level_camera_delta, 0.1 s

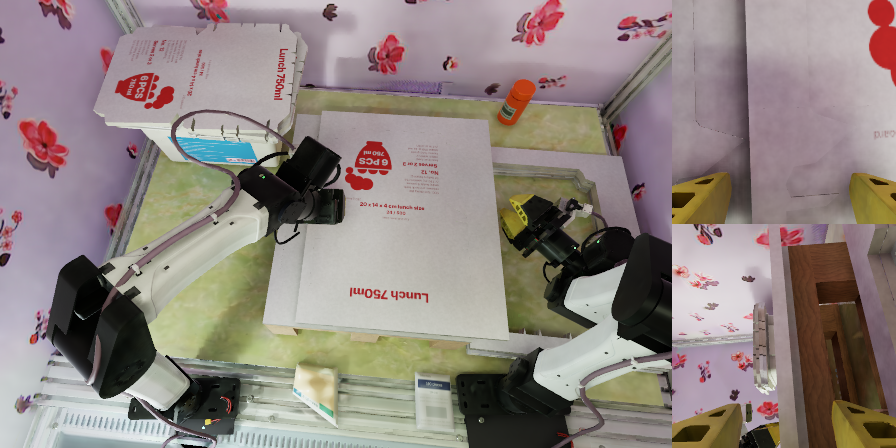R 332 682 346, -62 4 79, 0 100 -6, 43. L -44 670 346, 19 88 43, 98 -16 -12, 58. Camera 803, -1 91 41, 100 2 0

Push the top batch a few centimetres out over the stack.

R500500500500500500500 L491493499502502501499
